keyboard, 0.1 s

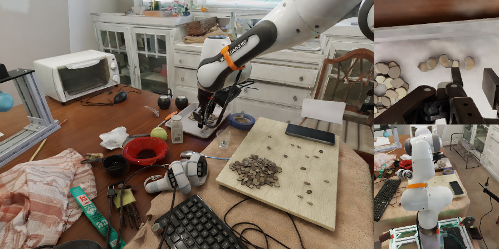R 62 457 780, -10 99 10, -60 2 -80, 27. Camera 501, 0 51 86, 100 0 0

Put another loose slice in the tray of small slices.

> d11 r9 s4 x1
